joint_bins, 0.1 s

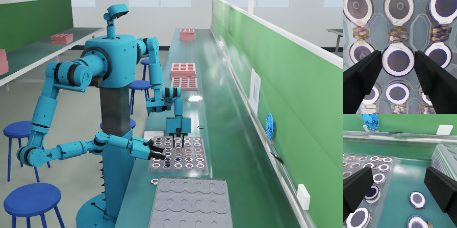R joints 88 -57 30 114 -51 -38 -108, 367 -236 130, 84 43 -34, 46 -89 0, 68. L joints -101 -103 153 -105 -5 110 4, 351 63 44, 7 -18 -98, -94 -33 0, 42. Camera 938 -1680 900, -32 88 -34, 94 34 0

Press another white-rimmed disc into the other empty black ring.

128 128 128 128 128 128 128 239 127 128 127 128 128 128 128 136
